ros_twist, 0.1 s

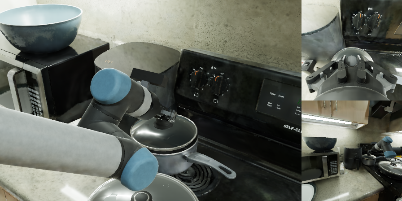R 748 -77 217, 77 -3 -64, -2 -100 2, 38. Camera 48 -459 700, 75 45 -48, 52 -86 0

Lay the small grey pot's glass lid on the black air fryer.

twist: {linear: {x: -0.068, y: 0.016, z: 0.156}, angular: {x: 0.00, y: 0.00, z: 0.00}}
gripper: {position: 0.000}
